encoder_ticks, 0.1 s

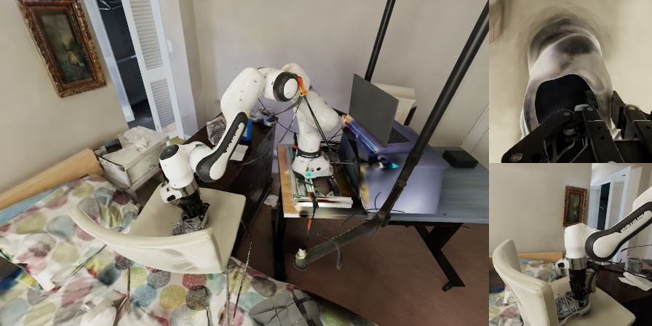R joints 31 40 10 -90 -3 122 -34, 503 432 123, -16 -3 -99, -96 24 15, 15. Camera 285 1052 902, 4 -79 -62, -100 -5 0
2400,2503,2160,1026,2018,3434,1658,15

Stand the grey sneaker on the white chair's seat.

2411,2508,2151,1033,1999,3441,1671,0
